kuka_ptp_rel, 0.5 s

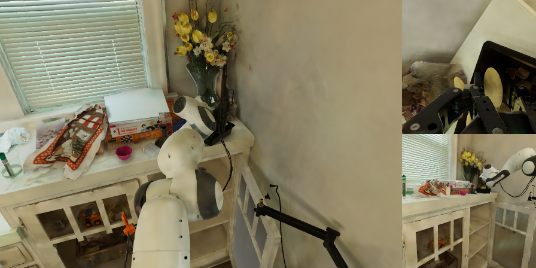R joints -33 62 -18 -46 -32 145 -41, 661 -675 47, 15 -77 -62, -39 53 -75, 31. Camera -123 -2 718, 67 -46 -58, -57 -82 0

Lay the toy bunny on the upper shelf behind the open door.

PTP_REL {A1 -0.20, A2 0.09, A3 0.35, A4 0.25, A5 -0.31, A6 -0.13, A7 0.02}
GRIP(30.8)
